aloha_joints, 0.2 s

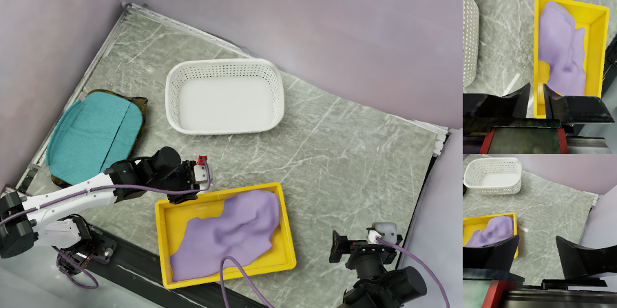R joints -33 65 64 -43 -50 -36, 295 -358 260, 81 39 -44, 43 -90 -2, 86. L joints -37 81 54 -22 18 8, 251 52 128, 31 -64 -71, -82 -56 14, 30. Camera 87 -132 1241, 26 12 -96, 41 -91 0
[-0.648, 1.407, 0.950, -0.391, 0.321, 0.142, 0.34, -0.583, 1.138, 1.123, -0.758, -0.878, -0.624, 1.00]

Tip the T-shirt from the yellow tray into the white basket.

[-0.656, 1.432, 0.913, -0.334, 0.311, 0.131, 0.35, -0.583, 1.138, 1.123, -0.758, -0.878, -0.624, 1.00]
